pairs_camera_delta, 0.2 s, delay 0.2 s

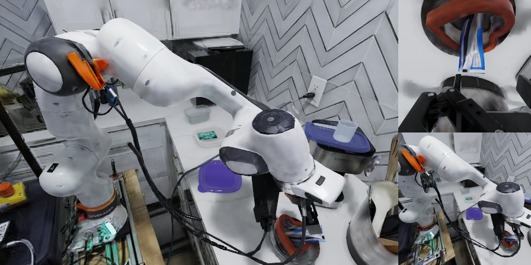R 296 222 519, 48 72 50, 13 -62 77, 70. Camera 602, -2 -82 -57

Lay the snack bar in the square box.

position x=+7 y=+11 z=-12 rotation rx=+0.4 ry=+1.6 rz=+3.7 grip=-1
